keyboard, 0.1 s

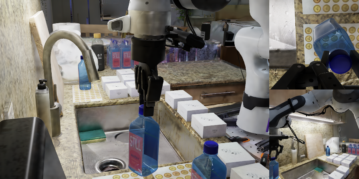R 27 251 611, -2 100 -2, 24 -1 -97, 29. Camera 459, 0 32 95, 100 0 0

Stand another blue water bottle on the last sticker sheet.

> a4 s22 x19
